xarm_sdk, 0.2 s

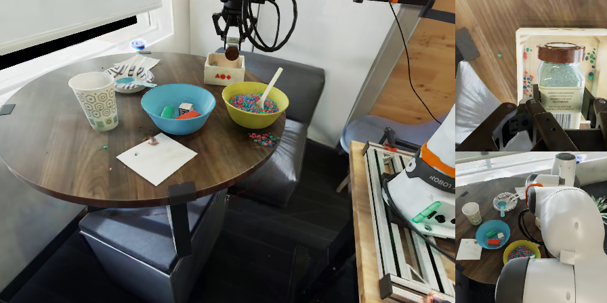R 600 -242 113, -1 -2 -100, 94 33 -2, 43. Camera 342 534 359, 22 -73 -65, -93 -36 9
arm.set_servo_cartesian([600.1, -242.1, 112.6, -178.8, 0.8, 109.4])
arm.set_gripper_position(415)

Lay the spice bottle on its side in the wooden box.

arm.set_servo_cartesian([607.1, -245.1, 110.5, -180.0, -0.3, 109.5])
arm.set_gripper_position(24)
